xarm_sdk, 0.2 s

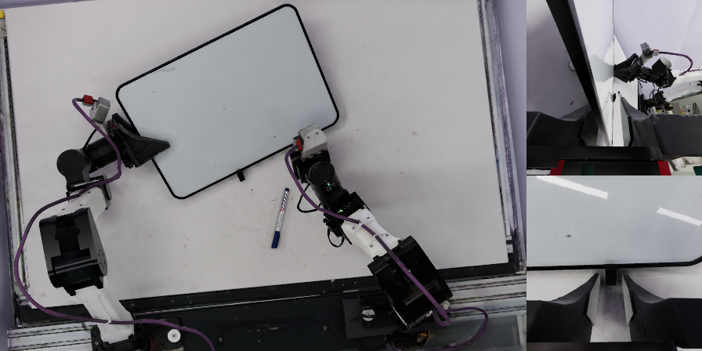R 384 -109 20, 77 30 -57, 32 -94 -6, 33. L 428 192 106, 35 -94 1, -48 -17 86, 29. Camera 258 -9 1520, 5 -1 -100, -11 -99 0
right.set_servo_cartesian([384.1, -108.7, 20.1, -174.3, -55.0, 14.2])
right.set_gripper_position(303)
left.set_servo_cartesian([428.3, 192.0, 106.0, 89.0, -30.8, 20.8])
left.set_gripper_position(263)

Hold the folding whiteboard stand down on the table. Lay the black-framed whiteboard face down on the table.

right.set_servo_cartesian([391.0, -108.3, 25.0, -173.4, -55.8, 13.5])
right.set_gripper_position(255)
left.set_servo_cartesian([429.5, 185.9, 100.3, 89.0, -29.6, 20.8])
left.set_gripper_position(223)
